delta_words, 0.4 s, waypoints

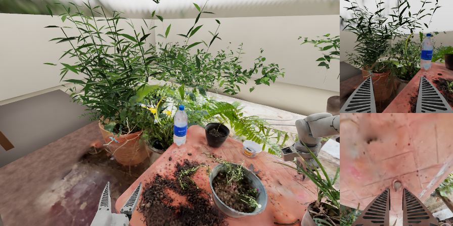R 692 661 423, 35 94 -6, 18 0 98, 32. L -184 549 308, 0 14 99, 100 0 0, 119. Base. Camera 685, 0 54 84, 100 0 0

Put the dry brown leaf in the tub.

R left 4 down 4 away 2 tipaway 0 open 1 L right 0 tipaway 0 B500500500
